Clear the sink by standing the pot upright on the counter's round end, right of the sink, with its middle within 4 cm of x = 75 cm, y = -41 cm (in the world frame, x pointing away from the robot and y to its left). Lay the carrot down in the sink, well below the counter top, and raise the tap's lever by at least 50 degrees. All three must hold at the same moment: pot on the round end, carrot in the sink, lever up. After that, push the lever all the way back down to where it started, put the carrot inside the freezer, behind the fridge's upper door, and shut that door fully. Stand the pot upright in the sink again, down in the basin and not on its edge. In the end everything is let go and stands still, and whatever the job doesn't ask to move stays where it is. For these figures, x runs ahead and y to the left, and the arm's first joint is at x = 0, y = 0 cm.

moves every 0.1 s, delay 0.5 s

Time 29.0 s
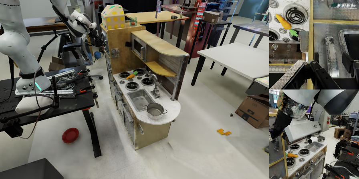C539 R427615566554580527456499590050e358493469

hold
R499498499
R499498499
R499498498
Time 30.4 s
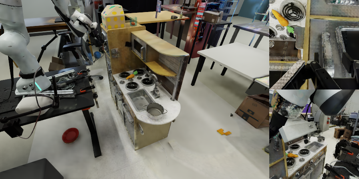C539 R429615569555579528455500589050e360495470

R498501498
R498501498
R498501499
hold
hold
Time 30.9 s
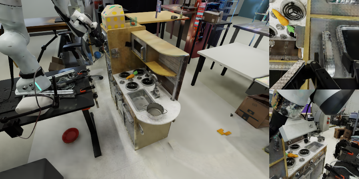C539 R429615569555579528455500589050e360494470

hold
hold
R500500500500500500460
R500500500500500500460
R500500500500500500460
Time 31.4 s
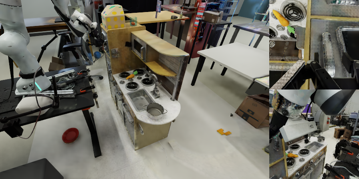C539 R428615568555579528455500589050e359494469

R500500500500500500463
R500500500500500500473
R499500503501499500480
R499500503501499500480
R499500503501499500480
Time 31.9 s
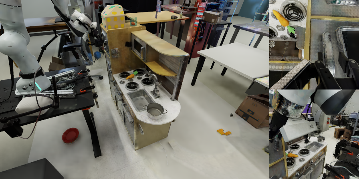C539 R428615568555579528455500589027e359494469

R499500503
R499500503
R499500503
R499500503
R489500500501505500490
R479501497501510500490
R463501495501519500490
R450501494500526500490
R437501497500532501490
R428501500500536501490
